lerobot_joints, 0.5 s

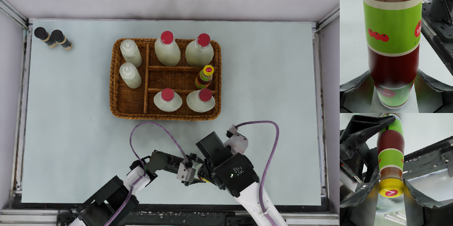R joints 36 95 92 -89 -1 64, 200 -121 182, -4 0 -100, -48 -88 2, 33. L joints -48 127 48 74 58 2, 194 -124 60, -27 -96 -3, -96 27 2, 53. Camera 302 1 1008, 11 0 -99, 1 -100 0
{"right_j1.pos": 35.6, "right_j2.pos": 95.4, "right_j3.pos": 92.1, "right_j4.pos": -89.2, "right_j5.pos": -1.5, "right_j6.pos": 64.0, "right_grip.pos": 39, "left_j1.pos": -48.0, "left_j2.pos": 126.6, "left_j3.pos": 48.1, "left_j4.pos": 74.1, "left_j5.pos": 57.8, "left_j6.pos": 1.8, "left_grip.pos": 62}

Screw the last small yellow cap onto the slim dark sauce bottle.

{"right_j1.pos": 34.6, "right_j2.pos": 88.7, "right_j3.pos": 86.4, "right_j4.pos": -89.1, "right_j5.pos": -1.0, "right_j6.pos": 104.2, "right_grip.pos": 35, "left_j1.pos": -48.0, "left_j2.pos": 126.7, "left_j3.pos": 48.5, "left_j4.pos": 73.5, "left_j5.pos": 56.8, "left_j6.pos": 1.2, "left_grip.pos": 42}
